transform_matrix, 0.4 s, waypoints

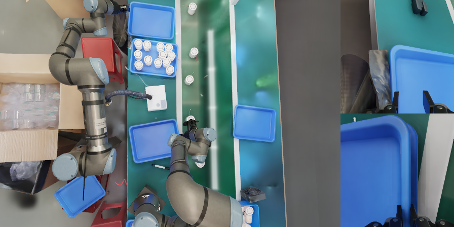R 440 -151 62, -32 26 -91, 67 -61 -41, 13. L 884 662 99, 66 -12 -74, 44 -74 52, 35. Camera 377 51 1242, 12 -5 -99, 62 -78 12
right matrix: 0.667 0.675 -0.317 0.440 0.745 -0.612 0.263 -0.151 -0.017 -0.412 -0.911 0.062; gripper: 0.013
left matrix: 0.607 0.439 0.663 0.884 0.666 -0.736 -0.123 0.662 0.434 0.516 -0.739 0.099; gripper: 0.035

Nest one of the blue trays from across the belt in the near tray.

right matrix: 0.666 0.675 -0.316 0.440 0.745 -0.611 0.266 -0.150 -0.014 -0.413 -0.911 0.051; gripper: 0.000
left matrix: 0.616 0.441 0.652 0.884 0.663 -0.738 -0.127 0.663 0.426 0.510 -0.747 0.099
